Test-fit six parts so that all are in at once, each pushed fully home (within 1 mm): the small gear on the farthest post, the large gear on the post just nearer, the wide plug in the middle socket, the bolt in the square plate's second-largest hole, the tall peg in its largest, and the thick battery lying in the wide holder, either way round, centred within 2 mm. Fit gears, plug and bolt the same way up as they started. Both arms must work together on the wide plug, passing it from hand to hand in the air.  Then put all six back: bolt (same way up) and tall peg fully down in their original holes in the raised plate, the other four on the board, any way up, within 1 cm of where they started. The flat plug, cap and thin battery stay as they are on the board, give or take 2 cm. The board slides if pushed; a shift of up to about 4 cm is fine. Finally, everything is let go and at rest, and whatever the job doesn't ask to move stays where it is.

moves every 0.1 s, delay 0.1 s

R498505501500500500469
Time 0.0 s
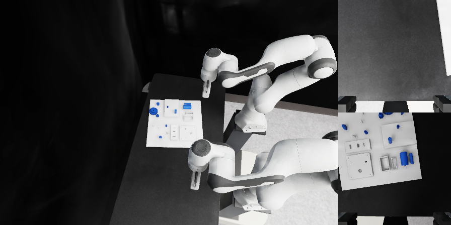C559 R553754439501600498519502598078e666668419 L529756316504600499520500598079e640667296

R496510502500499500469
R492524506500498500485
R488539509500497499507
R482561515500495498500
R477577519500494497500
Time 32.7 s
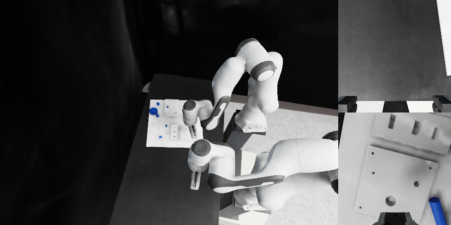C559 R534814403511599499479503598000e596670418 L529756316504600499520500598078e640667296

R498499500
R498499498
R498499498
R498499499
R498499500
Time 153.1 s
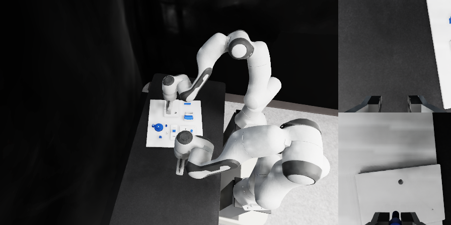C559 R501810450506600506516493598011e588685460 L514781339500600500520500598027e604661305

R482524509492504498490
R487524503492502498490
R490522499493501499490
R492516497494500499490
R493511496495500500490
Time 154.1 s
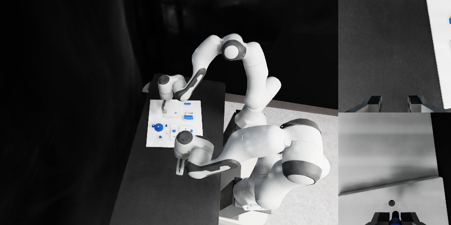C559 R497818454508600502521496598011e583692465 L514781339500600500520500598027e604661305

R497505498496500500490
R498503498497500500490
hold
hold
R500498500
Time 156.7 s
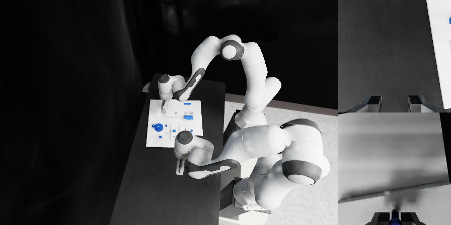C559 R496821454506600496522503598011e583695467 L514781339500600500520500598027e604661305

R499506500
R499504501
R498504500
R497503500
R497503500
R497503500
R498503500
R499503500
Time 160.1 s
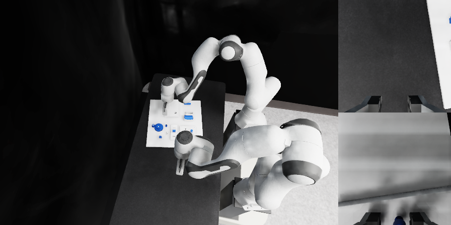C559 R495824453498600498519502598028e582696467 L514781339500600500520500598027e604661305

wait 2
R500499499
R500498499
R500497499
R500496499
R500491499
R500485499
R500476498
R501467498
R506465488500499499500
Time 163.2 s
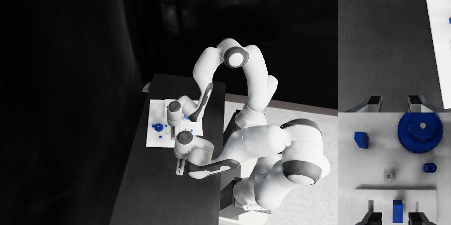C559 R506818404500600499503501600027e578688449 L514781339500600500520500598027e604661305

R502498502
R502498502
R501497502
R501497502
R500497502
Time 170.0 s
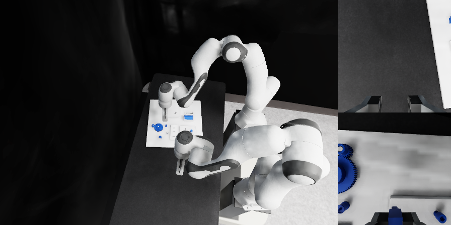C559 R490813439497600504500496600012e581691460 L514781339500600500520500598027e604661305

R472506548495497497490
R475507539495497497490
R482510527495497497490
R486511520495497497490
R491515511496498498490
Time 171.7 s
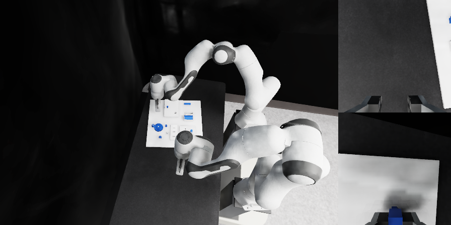C559 R479825461500600501497499600012e576707470 L514781339500600500520500598027e604661305

R498498499
R498498499
R499499499
hold
R501499498
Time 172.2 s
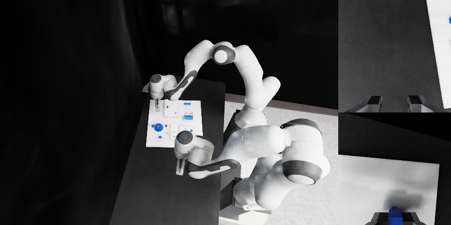C559 R478825462499600501495499600012e575707470 L514781339500600500520500598027e604661305

hold
hold
hold
hold
hold
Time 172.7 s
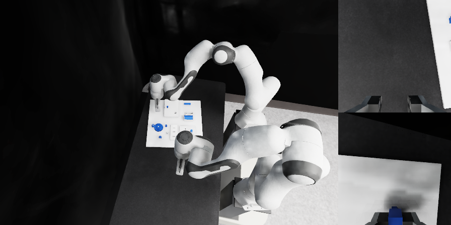C559 R478825461500600500496500600012e575707470 L514781339500600500520500598027e604661305

R500499500500500500516
R500498500500500500516
R500497500500500500515
R500496500
R500491500
R500486500
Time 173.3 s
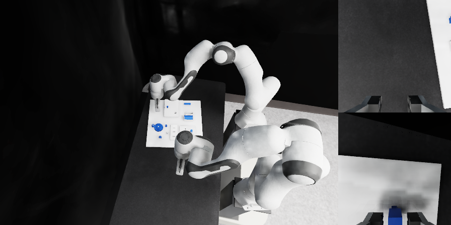C559 R478825461500600499496501600025e576707469 L514781339500600500520500598027e604661305

R501476499
R502466499
R502464488501500499505
R502466478501500499505
R501475457
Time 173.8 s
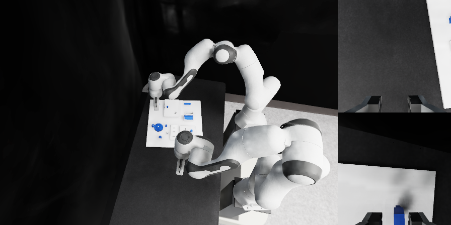C559 R475818459499600499496501600027e576705468 L514781339500600500520500598027e604661305

R501485440
R501492428
R500495423503501498500
R500496431503501498500
R500496441503501499500
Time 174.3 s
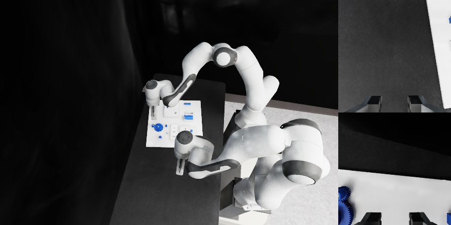C559 R472814435499600497494503600028e572703461 L514781339500600500520500598027e604661305

R499497458503502499500
R498498470503502500500
R497502481503502500500
R497507486502502500500
R498511494502503500500
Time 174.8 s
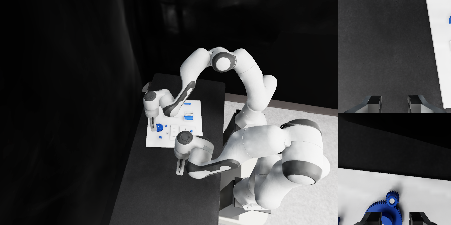C559 R471814417499600498493502600028e568703453 L514781339500600500520500598027e604661305

R498514499502503500500
R497512502502503500500
R497509503
R496505502
R496503502
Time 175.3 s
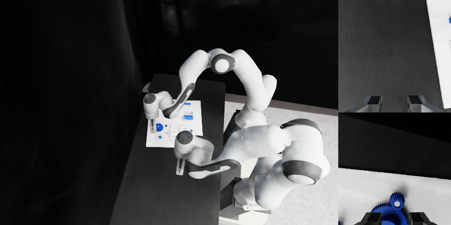C559 R471817416501600498494502600028e566705452 L514781339500600500520500598027e604661305

R497502501
R497503501
R498503501
R498503502
R499502502
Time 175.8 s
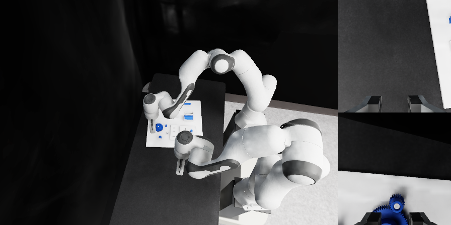C559 R471817416500600499495501600028e566705452 L514781339500600500520500598027e604661305

hold
hold
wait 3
R501504500
R500509500
R500515500
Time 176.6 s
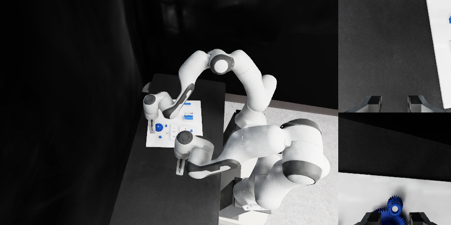C559 R470818416500600500495500600028e566707452 L514781339500600500520500598027e604661305

R500519500
R499518500
R497515499
R496509498
R496504498
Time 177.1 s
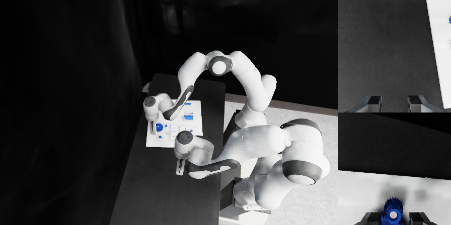C559 R471823417501600501495499600028e564709452 L514781339500600500520500598027e604661305

R496501498
R497500499
R497500499
R498500499
R498501499
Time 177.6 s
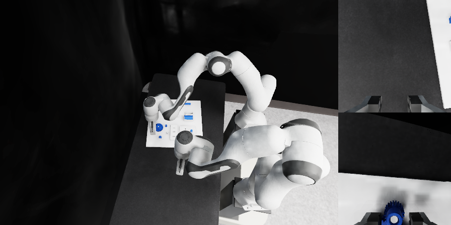C559 R471824417501600500495500600028e564710452 L514781339500600500520500598027e604661305

hold
hold
hold
R501500500500500500472
R501499500500500500472
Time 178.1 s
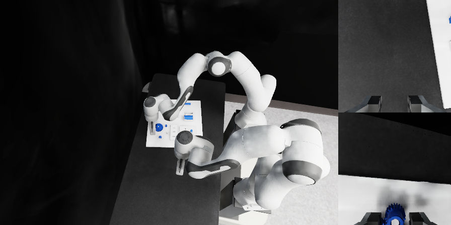C559 R470824416500600500495500600022e564710452 L514781339500600500520500598027e604661305

R501499500500500500486
R501499500500500500486
R501499500500500500486
R501500500
R501501500
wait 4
R501497500
R501494500
R501489500
R501485500
R501479500
R502474501
R503469505
R505464509499501499490
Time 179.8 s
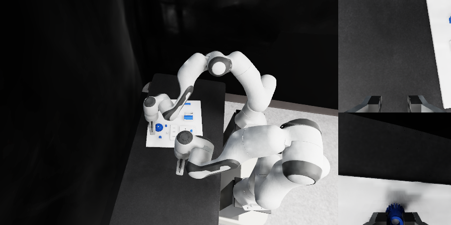C559 R470823416499600500495499600015e564709452 L514781339500600500520500598027e604661305

R511467524499504499490
R517471540499507499490
R523481549499509498490
R528490549498509498490
R526499537498508498490
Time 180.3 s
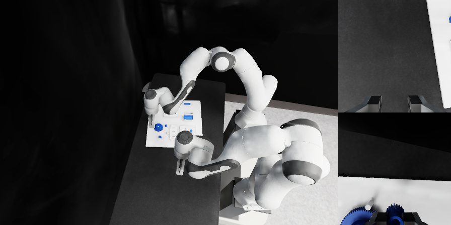C559 R470816428498600502501498600015e568704455 L514781339500600500520500598027e604661305

R524505526497506498490
R519511514498505498490
R514514506498503498490
R510513501499502498490
R507512498
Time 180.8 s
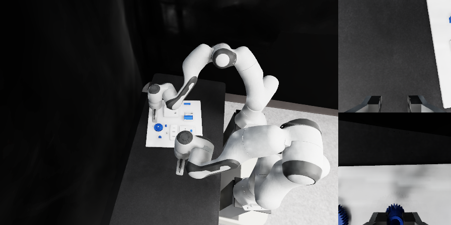C559 R476820438499600501507499600015e572703460 L514781339500600500520500598027e604661305

R504509496
R502507496
R502505497
R501503499
R501503499
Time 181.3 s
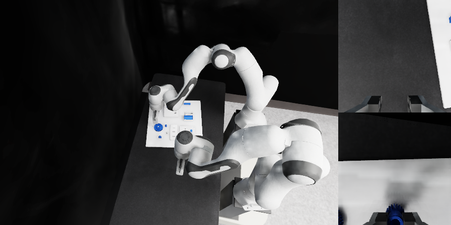C559 R477823437499600501507499600015e571704460 L514781339500600500520500598027e604661305

R501503499
R500502499
R500502499
R500502499
hold
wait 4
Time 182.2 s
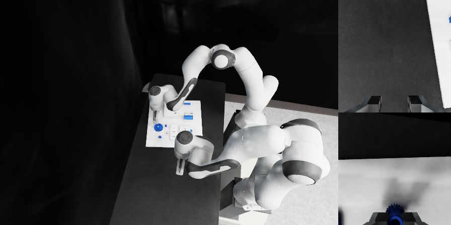C559 R477824437500600501507499600015e571705460 L514781339500600500520500598027e604661305

hold
R500499500499501500517
R500498500499501500517
R500497500499500500516
R500496500
R501491500
R501486500
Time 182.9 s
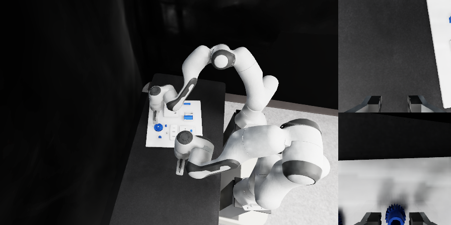C559 R477824437499600501508500600029e571705460 L514781339500600500520500598027e604661305

R501476499
R502466497
R505464485500496499519
R510465474501493499519
R514474461501490498509
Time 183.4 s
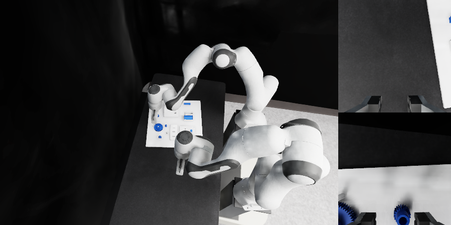C559 R475818434497600499508501600044e571703459 L514781339500600500520500598027e604661305

R519483452501489497500
R520491455502489497500
R518495462502490497500
R516499474503492498500
R514501483503494498500
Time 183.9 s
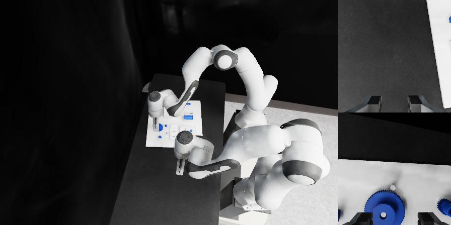C559 R476815416498600497497503600046e570701454 L514781339500600500520500598027e604661305

R512504493503496498500
R510506500503497499500
R508505504503498499500
R507503505502498499500
R506502504
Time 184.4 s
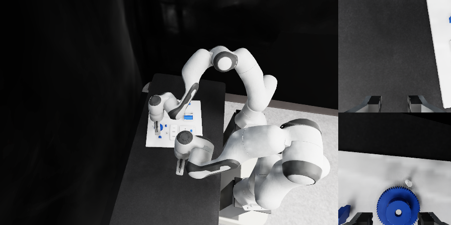C559 R478817412499600498494502600046e569701452 L514781339500600500520500598027e604661305

R506501503
R506501502
R506501502
R506501502
R504500503
R503499503
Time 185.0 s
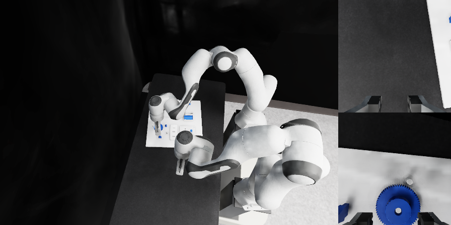C559 R479818412500600498494502600046e569701452 L514781339500600500520500598027e604661305

R502498503
R501497503
R501497501
R501497500
R501497499
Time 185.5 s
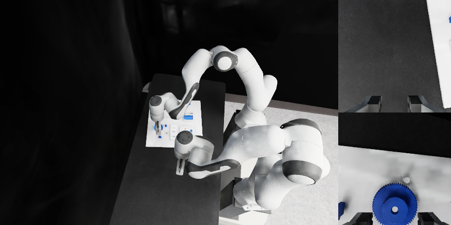C559 R479818413500600499493501600046e569701453 L514781339500600500520500598027e604661305

R501498499
hold
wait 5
R500504501
R500509502
R500515502
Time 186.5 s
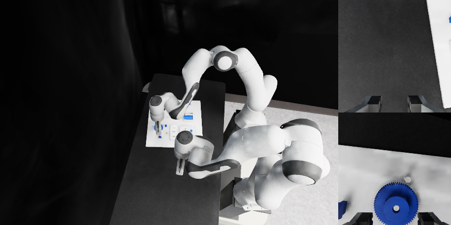C559 R480818413500600499492501600046e569701453 L514781339500600500520500598027e604661305

R500520501
R498520500
R496520497
R494517495
R493515494
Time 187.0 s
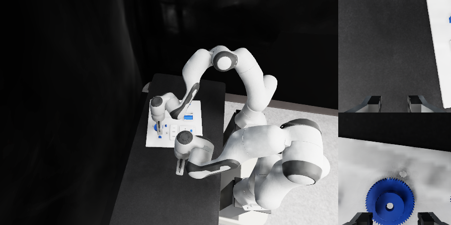C559 R481820415501600501491499600046e569701453 L514781339500600500520500598027e604661305

R493513493
R492512494
R493511495
R493508496
R493504498
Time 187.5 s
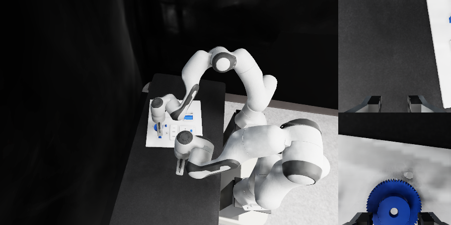C559 R481823413500600500491500600046e568703453 L514781339500600500520500598027e604661305

R494501500
R497499501
R499498502
R501498501501500500460
R502498501501500500460
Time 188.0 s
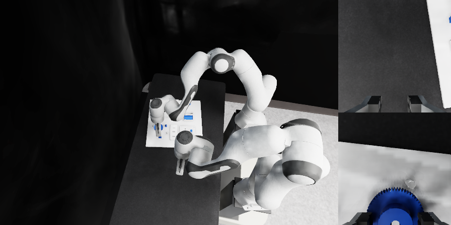C559 R479824413500600499493501600040e567705453 L514781339500600500520500598027e604661305

R502499500501500500468
R502499500501500500468
R502499500501500500468
R503499500
R503500500
R503500500
R503500500
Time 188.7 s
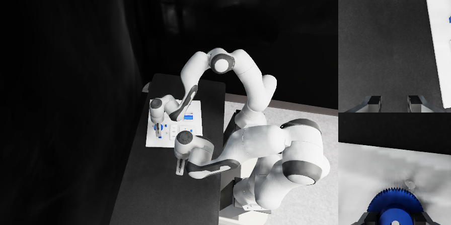C559 R479824413499600500493500600033e567705452 L514781339500600500520500598027e604661305

R503500500
R503500500
R503500500
R503500500
R503500500
R503500501
R503500501
R503500501
R502500501
R502500501
R502500501
R502497501
R502494501
R502490500
R502485500
R502481500
R502477500
R501473502
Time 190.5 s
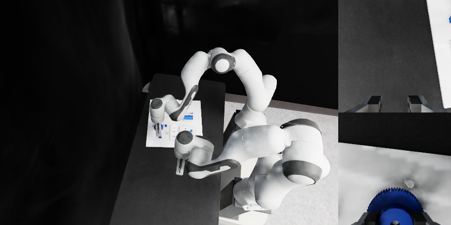C559 R479823413499600501492499600033e567703452 L514781339500600500520500598027e604661305

R500469504
R496472516498504498490
R492475527497506499490
R484482543496509499490
R479487554495511499490
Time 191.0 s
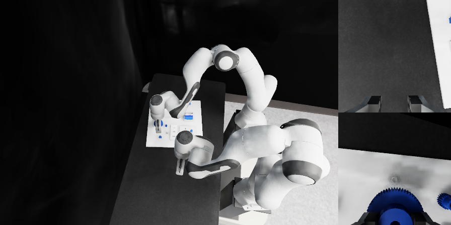C559 R479816418499600504495496600033e571699453 L514781339500600500520500598027e604661305

R475492558495511500490
R472495558495510500490
R472499547495508500490
R473504537495507500490
R474510524494505500490
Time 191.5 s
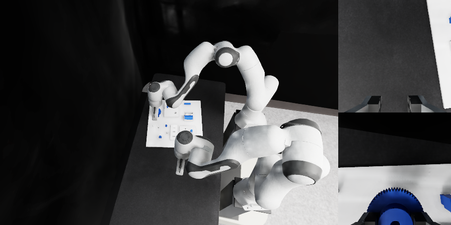C559 R476814441499600505509495599033e573699459 L514781339500600500520500598027e604661305

R476516517494504499490
R478521510493503499490
R480525506493502499490
R481523502494501500490
R481520499494500501490
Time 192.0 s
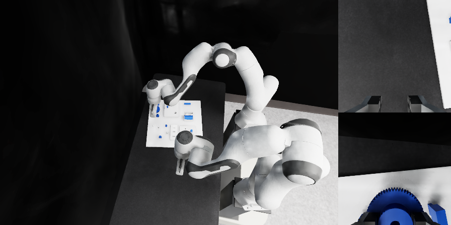C559 R474819447500600505514495599033e572703461 L514781339500600500520500598027e604661305

R481513498495499501490
R480508498496499502490
R480505499496499502490
R480505500496499502490
R481505500496499502490
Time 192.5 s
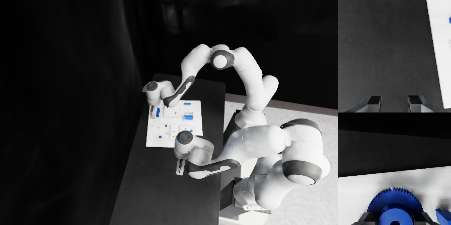C559 R474823447501600504514496599033e570706461 L514781339500600500520500598027e604661305

R481506501496499502490
R482505501496499502490
R481505500496499502490
R481504500496499502490
R481504500496499502490
R482504500496500502490
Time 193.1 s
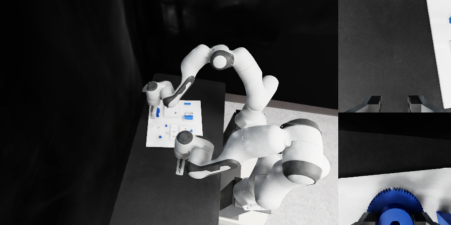C559 R473824447501600503513497599033e570707461 L514781339500600500520500598027e604661305

R485501501497501502490
R489499501497501502490
R494499501
R497499500
hold
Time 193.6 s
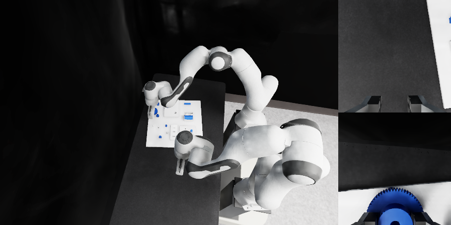C559 R469824447499600501513499599033e569710462 L514781339500600500520500598027e604661305

hold
hold
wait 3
R500498500500501500517
R500498500500500500517
R500497500500500500516
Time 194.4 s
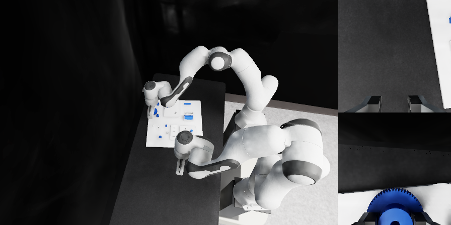C559 R469824447499600500513500599046e569710462 L514781339500600500520500598027e604661305

R500495500
R500491501
R501487501
R502475501
R504464501
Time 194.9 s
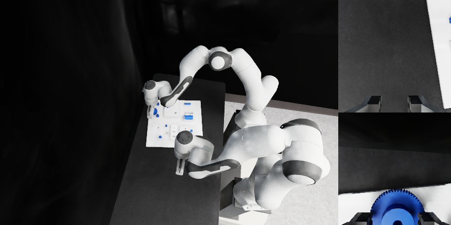C559 R468823446498600499514502599046e569710462 L514781339500600500520500598027e604661305

R514457497502498498500
R525453493503497498500
R545462481504494497500
R563473472505492497500
R579484463505490497484
